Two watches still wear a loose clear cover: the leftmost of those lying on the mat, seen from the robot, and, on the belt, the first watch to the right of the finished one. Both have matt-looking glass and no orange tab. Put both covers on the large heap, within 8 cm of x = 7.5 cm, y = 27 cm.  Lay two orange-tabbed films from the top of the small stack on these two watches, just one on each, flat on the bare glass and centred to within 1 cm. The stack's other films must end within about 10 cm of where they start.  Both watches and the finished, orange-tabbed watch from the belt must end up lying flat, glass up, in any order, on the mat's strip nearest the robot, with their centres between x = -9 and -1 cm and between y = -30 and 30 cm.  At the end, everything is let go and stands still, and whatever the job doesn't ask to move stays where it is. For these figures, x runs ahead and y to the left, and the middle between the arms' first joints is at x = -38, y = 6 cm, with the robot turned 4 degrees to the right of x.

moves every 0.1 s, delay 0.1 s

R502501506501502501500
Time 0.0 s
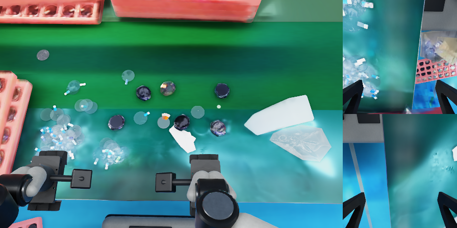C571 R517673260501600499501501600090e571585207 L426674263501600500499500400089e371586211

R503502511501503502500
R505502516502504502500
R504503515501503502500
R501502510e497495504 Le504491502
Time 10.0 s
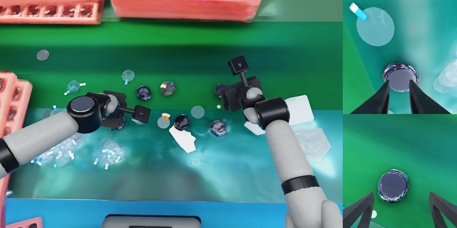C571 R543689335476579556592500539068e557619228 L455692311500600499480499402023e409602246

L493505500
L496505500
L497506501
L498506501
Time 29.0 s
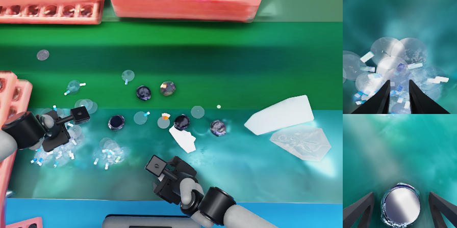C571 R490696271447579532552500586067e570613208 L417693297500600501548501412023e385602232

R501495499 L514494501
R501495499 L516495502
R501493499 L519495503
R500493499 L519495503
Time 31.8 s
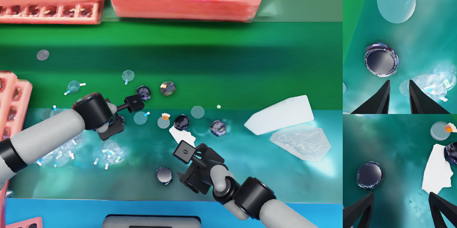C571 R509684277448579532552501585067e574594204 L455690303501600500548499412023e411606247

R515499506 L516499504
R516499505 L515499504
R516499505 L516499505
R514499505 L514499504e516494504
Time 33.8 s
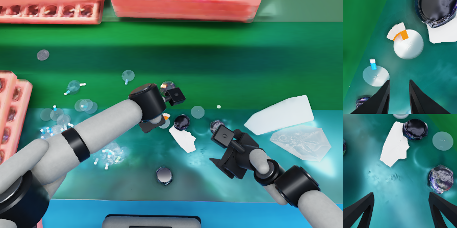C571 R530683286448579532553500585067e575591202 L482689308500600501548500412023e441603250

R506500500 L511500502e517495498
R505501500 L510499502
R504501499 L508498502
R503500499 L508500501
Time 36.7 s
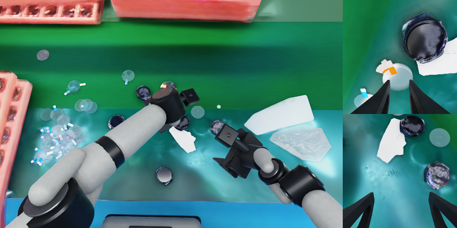C571 R532683287448579532552500585067e575590202 L490695310501600501548501412023e458602247

L500506499e496511502
L501506498
L496506500
L496506500
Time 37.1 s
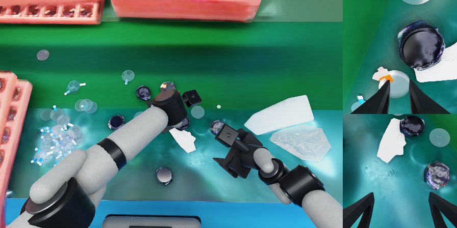C571 R532683287448579532552500585067e575590202 L492696310502600501547500412023e457604247

L500500500500500500500
L500500500
hold
L498501501
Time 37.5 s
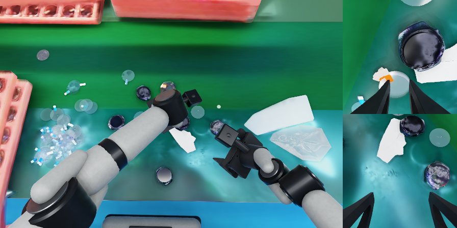C571 R532683287448579532552500585067e575590202 L493696310502600501547500412023e458604247

L497502500
L497502500
L498502500
L498501500
L498502500
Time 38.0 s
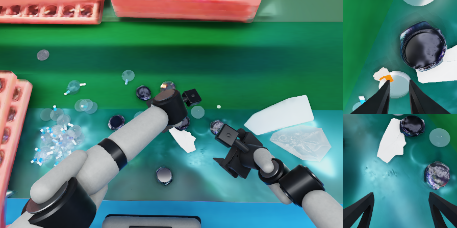C571 R532683287448579532552500585067e575590202 L492696311502600502547500412023e458604247

L498501500
L498501500
hold
hold
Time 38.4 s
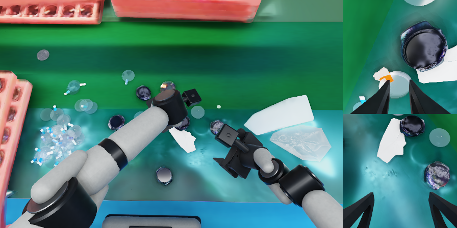C571 R532683287448579532552500585067e575590202 L492696311502600502547501412023e458604247

L500498500
L500496500
L497495499500499501500
L494495501
L492495503500499502500
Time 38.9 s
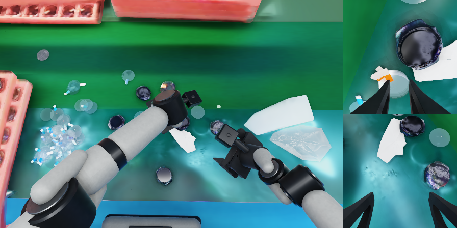C571 R532683287448579532552500585067e575590202 L492696309502600500547499412023e458604247

L494496504
L497496503500500501533e495503502
L503496501501500500533e494504502
L504497501501500499521
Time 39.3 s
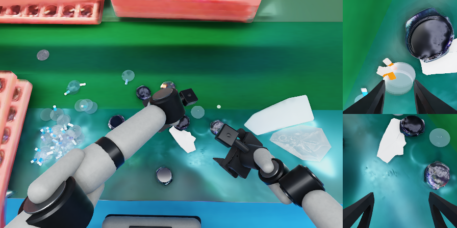C571 R532683287448579532552500585067e575590202 L491695310501600500547500412052e457604247

L498499501
L497499502
L501498502
L502498501
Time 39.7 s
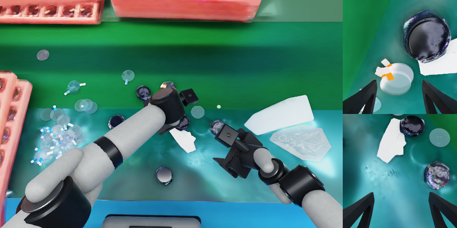C571 R532683287448579532552500585067e575590202 L490695310500600500548500412055e456604248

L501500501
L501502500
L500503500
L499504500
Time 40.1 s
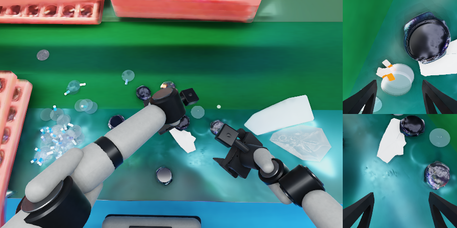C571 R532683287448579532552500585067e575590202 L490695310500600500548500412055e456605248

L501503500
L503502499
L503502498
L502502499
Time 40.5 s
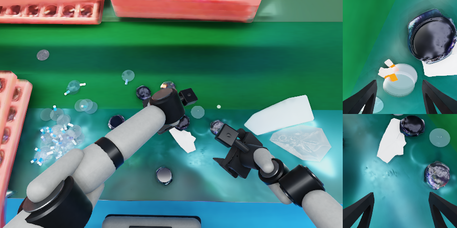C571 R532683287448579532552500585067e575590202 L489696311500600501548501412055e456605248

L502502499
L502501499e497505501
L503501498e497505501
L502500499
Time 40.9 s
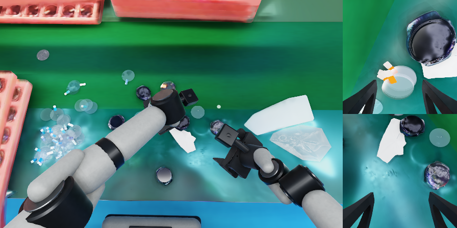C571 R532683287448579532552500585067e575590202 L491696310501600501547501412055e456605248

L497501500
hold
hold
hold
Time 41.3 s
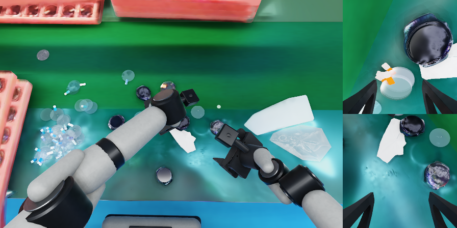C571 R532683287448579532552500585067e575590202 L490696310500600501548501412055e456606248

hold
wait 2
L500499500500500500477
L500499500500500500477
L500500500500500500487
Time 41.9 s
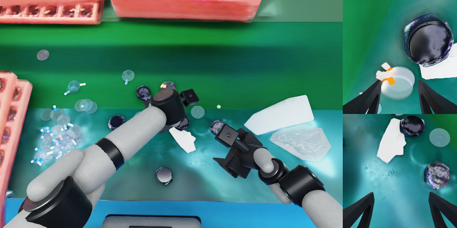C571 R532683287448579532552500585067e575590202 L490696310500600501548501412037e455606248

hold
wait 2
L501497500500500500506
L501494500
L501488499
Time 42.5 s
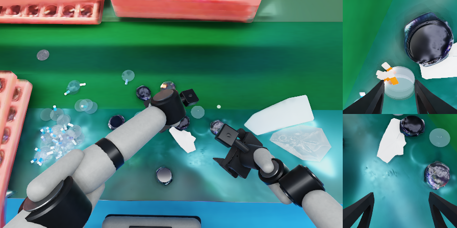C571 R532683287448579532552500585067e575590202 L491696310501600500548500412037e455606248

L499483502
L497488504
L496495503
L498499501
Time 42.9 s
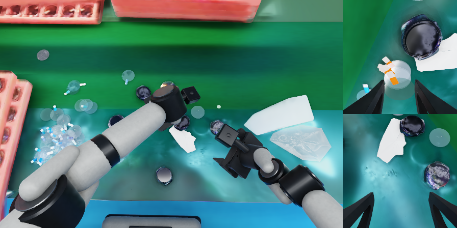C571 R532683287448579532552500585067e575590202 L491692310501600500548500412037e453604248

hold
hold
hold
L489500501500506501500
L479500500500511501500
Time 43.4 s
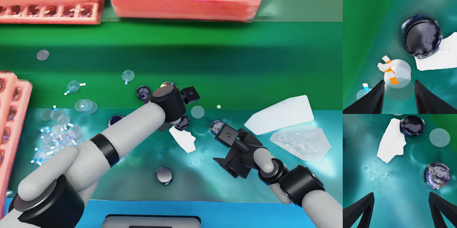C571 R532683287448579532552500585067e575590202 L490692310500600501545501411037e449604249

L469499501499514500500
L462499503500516500500
L462498502500517500500
L464498501500517500500
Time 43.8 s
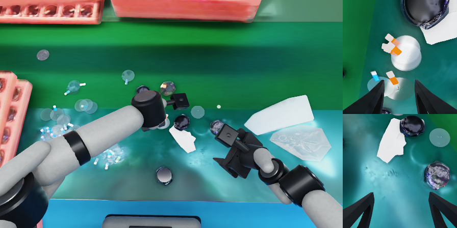C571 R532683287448579532552500585067e575590202 L480692310500600500526500403037e437603250

L465498501500517500500
L465498500499518500500
L466499501499517501500
L470499502500514501500
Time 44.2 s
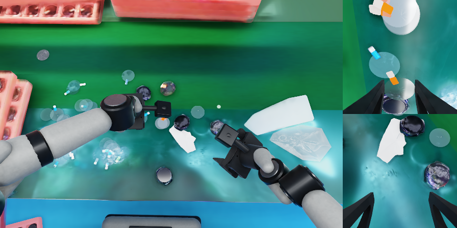C571 R532683287448579532552500585067e575590202 L466692310501600499498499400037e423598249

L478499501501511501500
L483502500500509500500
L487504500500507500500
L488505499499505501500
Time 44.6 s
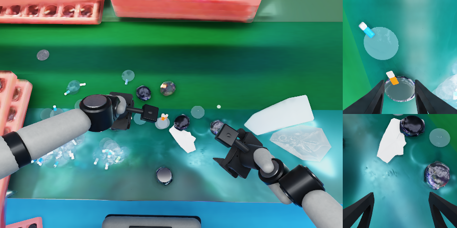C571 R532683287448579532552500585067e575590202 L461692310501600500486500401037e417596248

L490504499499504501500
L493503499500504500500
L492503499
L493504500
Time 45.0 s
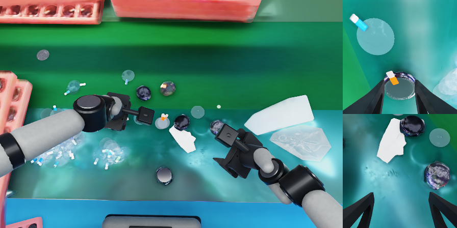C571 R532683287448579532552500585067e575590202 L457694310500600500481500402037e415596248

L497504500
L497505501
L497505500
L497503501
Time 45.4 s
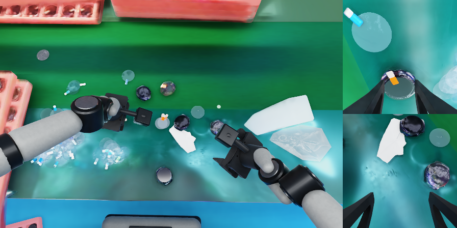C571 R532683287448579532552500585067e575590202 L457694310501600500480500402037e414596247

L497502502
L498501502
L498501502
L499501501
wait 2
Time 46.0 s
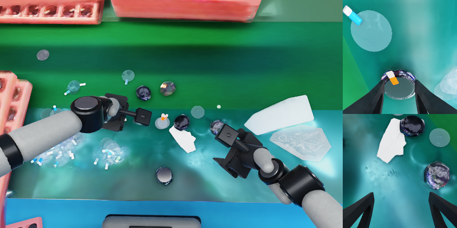C571 R532683287448579532552500585067e575590202 L456695310501600500480500402037e414597247

hold
L499500500500500501529
L499500500500500501529
L500500500500500500520
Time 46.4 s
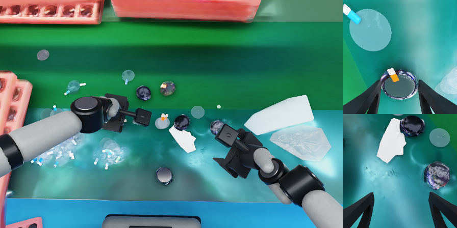C571 R532683287448579532552500585067e575590202 L456695310500600500480500402062e414597247

hold
hold
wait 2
L496502502
L492504503
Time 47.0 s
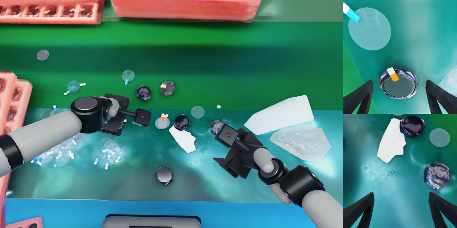C571 R532683287448579532552500585067e575590202 L456695310500600500480500402065e414597247

L492506503
L495506501
L499504500
L500503501
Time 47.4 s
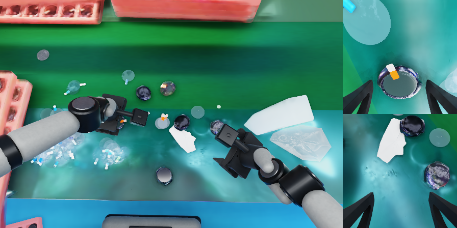C571 R532683287448579532552500585068e575590202 L453697311500600500480500402065e414598247

L500502502
L500502501
hold
hold
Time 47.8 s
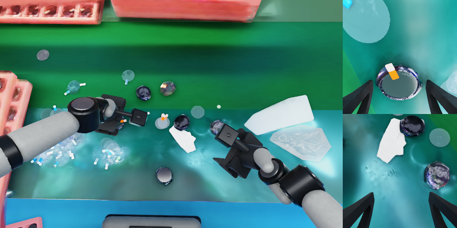C571 R532683287448579532552500585068e575590202 L453698311500600500481500402065e414598247

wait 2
L501500501500500500495
L501500501500500500495
L501500500500500500494
L501501499500501500494
L501500500500500500494
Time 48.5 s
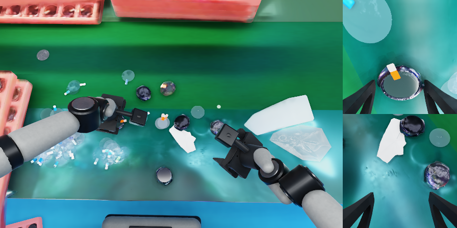C571 R532683287448579532552500585068e575590202 L453698311500600500481500402056e414599247

L500501500500500500494
L500500500499500500494
L500500500500500500495
L500500500500500500495
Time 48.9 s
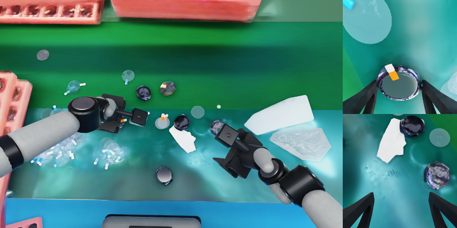C571 R532683287448579532552500585068e575590202 L453698311500600500480500402053e414599247

L500497499500500500507
L499494499
L500484499
L497477501
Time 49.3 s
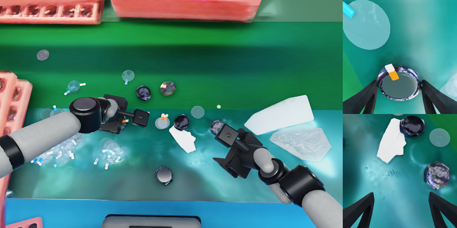C571 R532683287448579532552500585068e575590202 L455697311501600500479500402053e414598247

L494482502
L495493500
L496499498
L497501497
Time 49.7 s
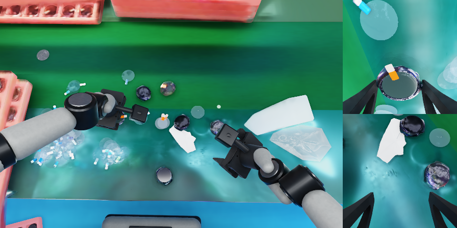C571 R532683287448579532552500585068e575590202 L454691312500600502479502402053e413594247

L497500497
L497501497
L498500498
L499500499
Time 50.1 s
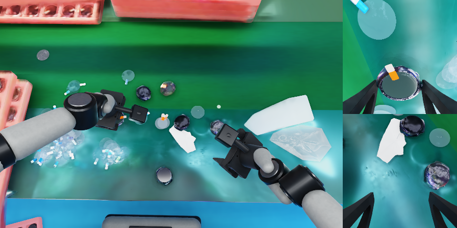C571 R532683287448579532552500585068e575590202 L454692312500600501480501402053e413594247

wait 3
L503500491499502500500
L506500483500505500500
L511499474500510500500
L513496473502513500500
